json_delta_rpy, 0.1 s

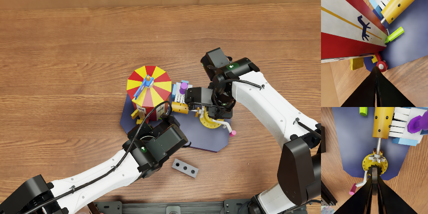R 294 -134 96, 0 -1 -100, 100 -10 1, 8. L 242 80 86, 64 12 -76, -57 -59 -57, 0. Camera 30 36 886, 33 -1 -94, -2 -100 0

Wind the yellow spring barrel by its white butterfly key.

{"right": {"position": {"x": 1.0, "y": 0.0, "z": -1.0}, "rotation": {"roll": 0.1, "pitch": 0.0, "yaw": -4.1}, "grip": 0.00}}
